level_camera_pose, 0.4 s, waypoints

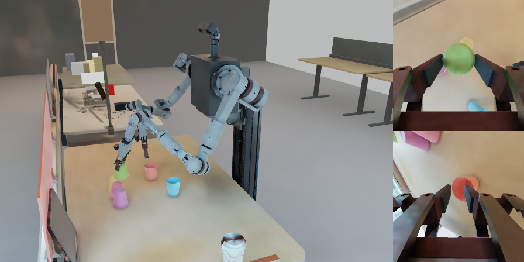R -289 817 1824, 18 83 -52, -13 55 83, 27. L -384 756 1575, -33 88 35, 31 -25 92, 57. Base. Head 0 50. Camera 956, 0 34 94, 100 0 0
R428704706518583448487555583027 L404689644467588535531475592057 B500500500 E500500

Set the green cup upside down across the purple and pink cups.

R429706708514590459484543589028 L402690642468592525535487593015 E500499
